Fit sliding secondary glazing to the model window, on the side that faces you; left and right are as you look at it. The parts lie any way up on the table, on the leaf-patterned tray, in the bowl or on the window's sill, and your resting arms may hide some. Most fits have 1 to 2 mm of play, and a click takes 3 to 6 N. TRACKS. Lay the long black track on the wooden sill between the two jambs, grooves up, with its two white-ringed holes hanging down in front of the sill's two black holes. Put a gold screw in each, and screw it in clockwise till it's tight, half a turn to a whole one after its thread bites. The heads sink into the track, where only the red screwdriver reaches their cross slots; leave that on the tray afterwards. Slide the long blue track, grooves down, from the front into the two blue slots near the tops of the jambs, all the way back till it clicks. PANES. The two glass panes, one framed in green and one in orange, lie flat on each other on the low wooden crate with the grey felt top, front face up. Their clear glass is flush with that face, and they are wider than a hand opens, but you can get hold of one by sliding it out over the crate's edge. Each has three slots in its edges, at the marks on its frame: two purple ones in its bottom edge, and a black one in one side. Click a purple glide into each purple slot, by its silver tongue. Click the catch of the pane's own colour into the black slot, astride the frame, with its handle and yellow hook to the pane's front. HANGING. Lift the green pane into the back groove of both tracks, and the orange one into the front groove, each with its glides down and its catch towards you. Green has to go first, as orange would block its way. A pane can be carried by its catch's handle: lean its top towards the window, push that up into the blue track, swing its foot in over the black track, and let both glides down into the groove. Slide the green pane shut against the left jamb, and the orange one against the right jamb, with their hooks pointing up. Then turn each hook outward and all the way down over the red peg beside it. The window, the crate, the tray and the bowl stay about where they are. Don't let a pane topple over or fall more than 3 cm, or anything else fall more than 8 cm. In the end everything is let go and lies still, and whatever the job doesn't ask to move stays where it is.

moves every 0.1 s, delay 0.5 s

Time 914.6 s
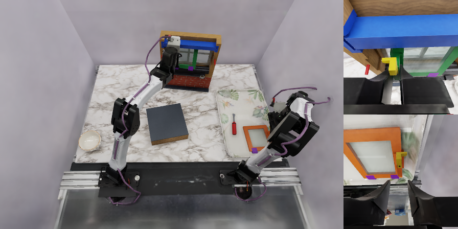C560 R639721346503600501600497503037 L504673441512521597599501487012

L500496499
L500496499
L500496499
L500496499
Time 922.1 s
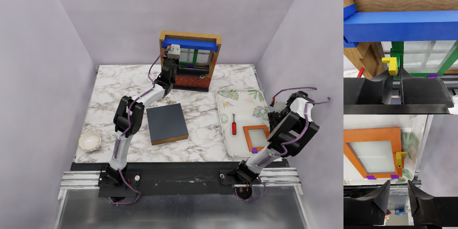C560 R639721346503600501600497503037 L505676445511495599599501489012

L500504500
L500504500
L499503500
L500503500
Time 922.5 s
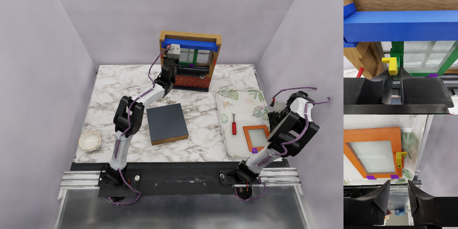C560 R639721346503600501600497503037 L505676445511496599599500489012

L500503500
L500503499
L499503500
L500503500
L500503499
L500503499
L500502500500500500514
L500501500500500500513
L500501500500500500512
hold
L500501494
L500501487
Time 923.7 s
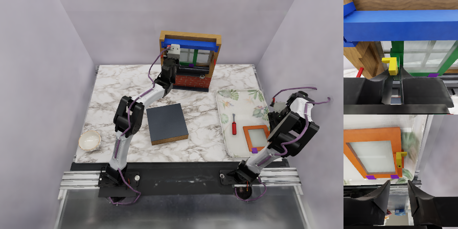C560 R639721346503600501600497503037 L505677445511497599599500489012

L500503474499499500500
L499497461499497499500
L504480463498492497500
L508464471498486494500
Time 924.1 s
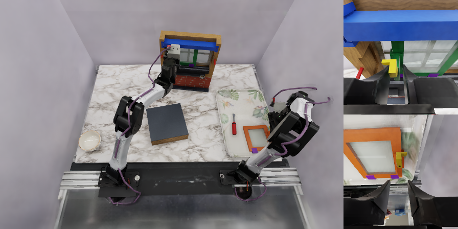C560 R639721346503600501600497503037 L505677445511497599599500489024

L507463491498483494500
L503473504496483496500
L495487514496486498476
L490510518494490501476
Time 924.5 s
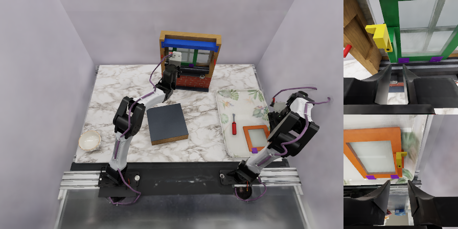C560 R639721346503600501600497503037 L506687439511506599599505489024

L489523516493493503486
L488518515495495503500
L489506512498496501500
L489496511500497500500
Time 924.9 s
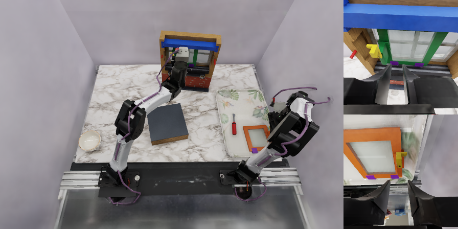C560 R639721346503600501600497503037 L513674435502504600600498498020

L489493510501497499500
L489495511
L489498511
L491500509
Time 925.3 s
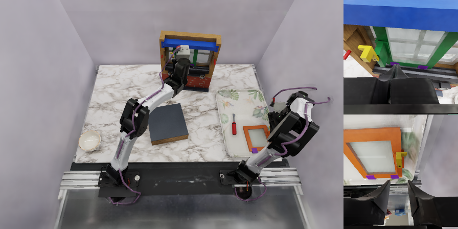C560 R639721346503600501600497503037 L512680439497510599600500503000

L493500506
L495499504
L496498504
L496498504
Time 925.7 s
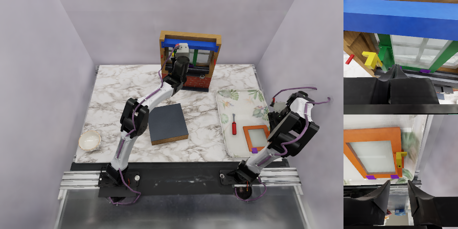C560 R639721346503600501600497503037 L510678441495510599600500505000

L496498504
L496498503
L497498502
L498499501
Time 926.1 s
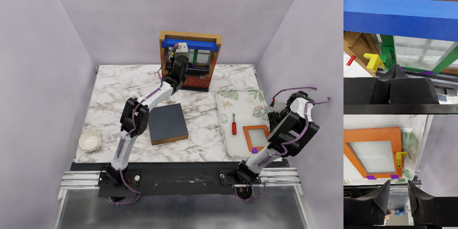C560 R639721346503600501600497503037 L509679442494510599600500506000

hold
hold
L498500500
L495500501
L494500501
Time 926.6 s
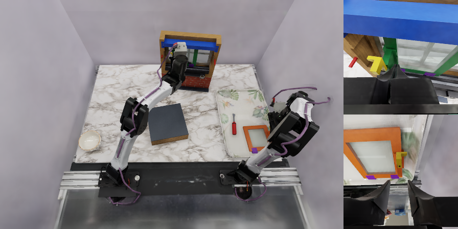C560 R639721346503600501600497503037 L508678443494510599600500507000

L491500501
L490500500
L491500499
L489500499
L487497498
L486495498
L484492498
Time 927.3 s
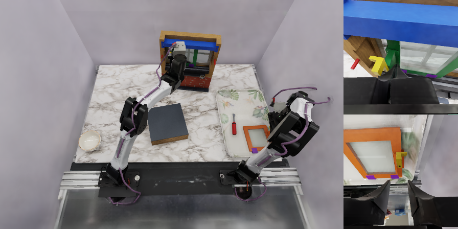C560 R639721346503600501600497503037 L507678444494510599600500506000

L483487498
L484484497503499499500
L483481497503499499500
L482479496504499498500
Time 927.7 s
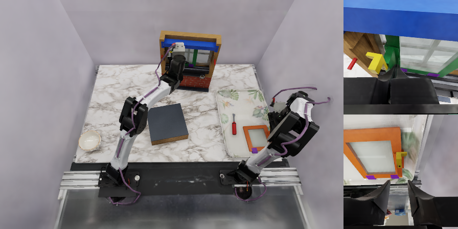C560 R639721346503600501600497503037 L506681444495512599600501505000

L483477496504499498500
L481477496505498498500
L482476497505498498500
L484477496505499498500
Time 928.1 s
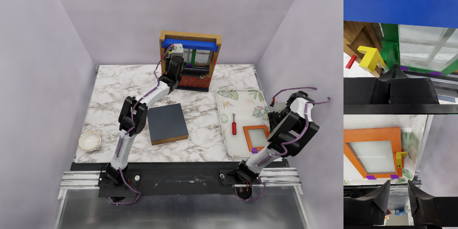C560 R639721346503600501600497503037 L504684445495514599600502505000

L483477496504499499500
L482477496504499499500
L482477496504498499500
L485477496505498499500
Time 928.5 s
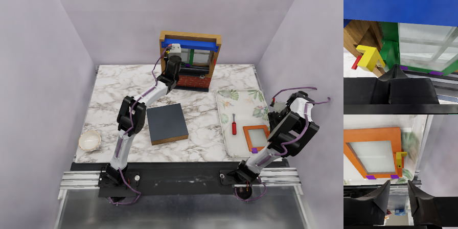C560 R639721346503600501600497503037 L501685445495514599600502505000

L488477495505499499500
L490478495505499499500
L491477494504499499500
L491477495504499499500
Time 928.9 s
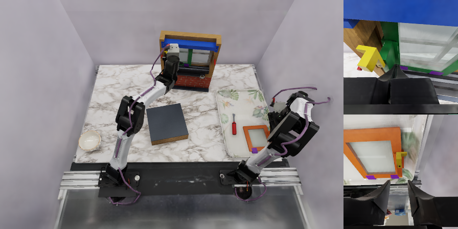C560 R639721346503600501600497503037 L499685446495514599600501505000

L492478495504499499500
L494482497504499499500
L497492499
L499502500
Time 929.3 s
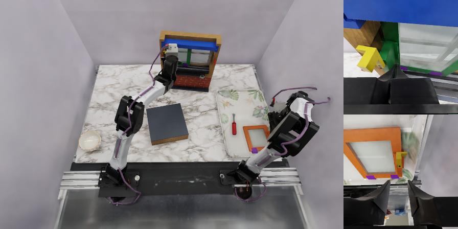C560 R639721346503600501600497503037 L498685446495514599600501505000

L499506501
L499507501
L499506501
L499506501
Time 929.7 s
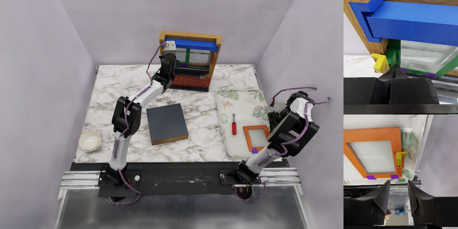C560 R639721346503600501600497503037 L496678445495510599600499505000

L499506501
L499506501
L499506501
L499506501
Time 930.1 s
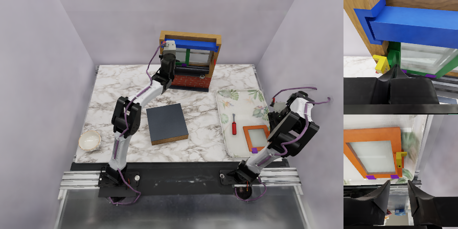C560 R639721346503600501600497503037 L496677445495509599600499505000

L499506501
L499505500
L499505501
L499505501
L499505501
L499505500
L499505501
L499505501
L506502499
L513499496
L513486492
L514473488
L513459485501504499500
L513449483502505498500
L507446485503505497500
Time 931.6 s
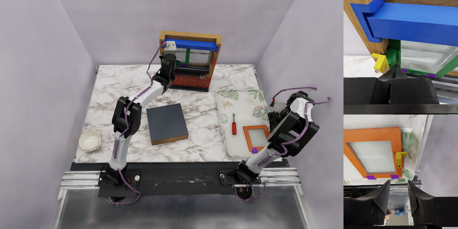C560 R639721346503600501600497503037 L496678445494509599600500506000

L502441486504505496500
L502444488505505495500
L506450488505506495500
L506455490506506495500
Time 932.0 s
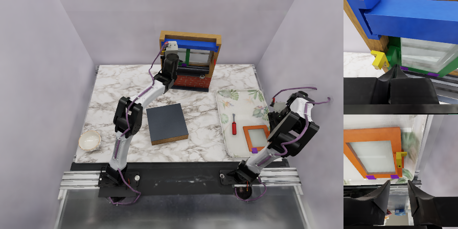C560 R639721346503600501600497503037 L496679443489513599599503511000

L506458491506505494500
L506459491506505494500
L506459491506505494500
L506460492506505494500
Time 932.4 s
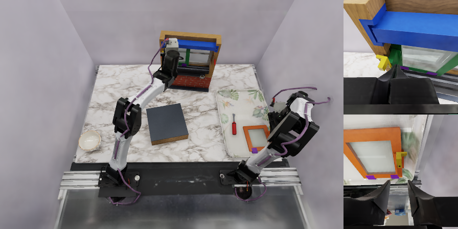C560 R639721346503600501600497503037 L496674442489515598599505511000

L506467494506504495500
L506482497504504496500
L507501500500503499500
L508515503498503500500
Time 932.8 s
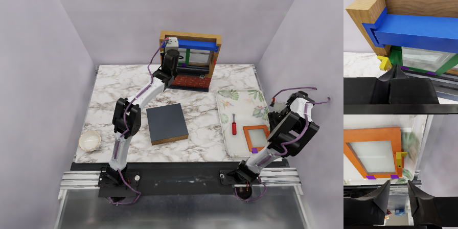C560 R639721346503600501600497503037 L496673441489515598599505510000

L507518503497502501500
L506517503
L504517503
L503517504
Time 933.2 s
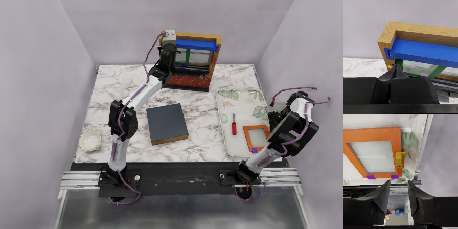C560 R639721346503600501600497503037 L495659439492508599600499508000

L502515503
L501512502
L500506501
L499502500
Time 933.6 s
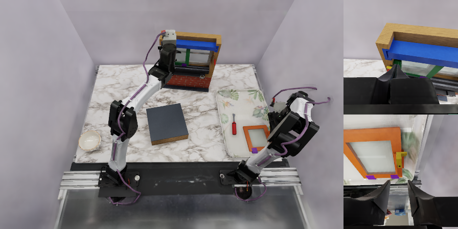C560 R639721346503600501600497503037 L496659439494508599600499506000

hold
L496501500
L493501500
L493499500
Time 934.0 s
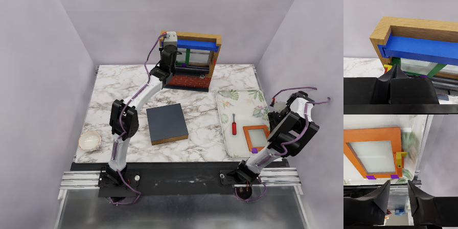C560 R639721346503600501600497503037 L497663440494510599600500506000

L491495500
L488490501503499499500
L486490501503499499500
L484488501503499498500
L484484500504499498500
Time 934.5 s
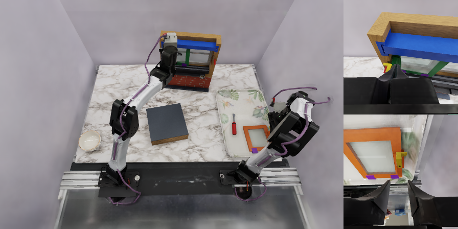C560 R639721346503600501600497503037 L497665440494512599600501506000

L485481500505499498500
L483480499505499498500
L481478499505498498500
L480477499505498498500
